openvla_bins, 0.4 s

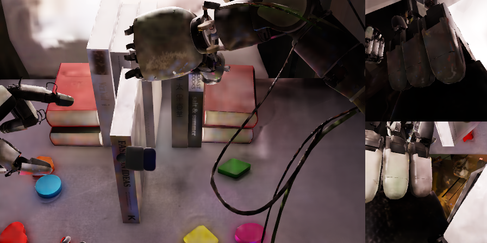R -10 -76 750, 0 58 82, 100 2 -1, 71, tips 36 120 73, 40 25 80, 25 77 8, 41 75 -4, 54 73 -18. L -216 20 825, 97 20 -13, 23 -93 30, 96, tips 30 -133 79, 29 -9 84, 24 -73 13, 39 -71 1, 53 -71 -12. Camera 796, 0 -71 -71

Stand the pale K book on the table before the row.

137 128 125 128 128 128 200 128 128 128 128 128 128 128 128 128 128 128 128 128 128 128 128 128 128 128 128 128 255 128 128 128 128 128 128 128 128 128 128 128 128 128 128 128
